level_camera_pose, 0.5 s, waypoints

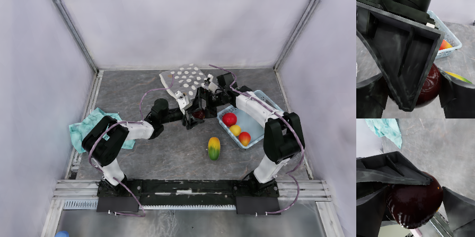R 63 772 475, -79 60 13, 61 78 12, 88. L 75 768 467, 97 5 25, 26 -1 -97, 75. Camera 950, -2 87 50, 100 3 0
R516693369421560513561578512088 L519692367597505525526499403075

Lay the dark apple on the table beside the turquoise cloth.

R523688370423562515563576513089 L516692366597506525525499403069
